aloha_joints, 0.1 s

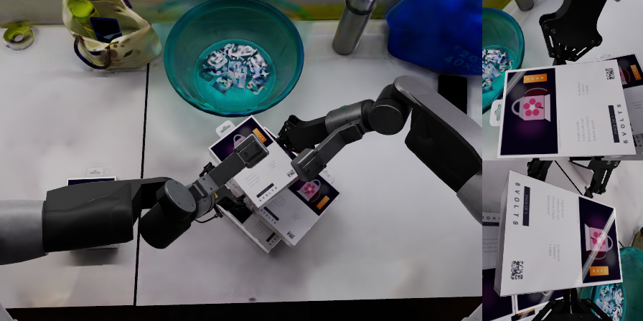R joints 94 51 -108 -85 25 -25 49, 469 -96 182, 8 67 -74, 68 51 53, 0. L joints -99 40 107 -124 -119 40 42, 381 11 179, 40 -33 -86, -78 -61 -13, 70. Camera 147 -9 1021, 32 -1 -95, -2 -100 0
[-1.733, 0.697, 1.873, -2.165, -2.079, 0.693, 0.731, 0.99, 1.634, 0.894, -1.880, -1.482, 0.429, -0.444, 0.848, 0.00]

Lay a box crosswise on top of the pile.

[-1.720, 0.635, 1.858, -2.133, -2.102, 0.640, 0.783, 1.00, 1.625, 0.900, -1.884, -1.469, 0.418, -0.496, 0.857, 0.00]
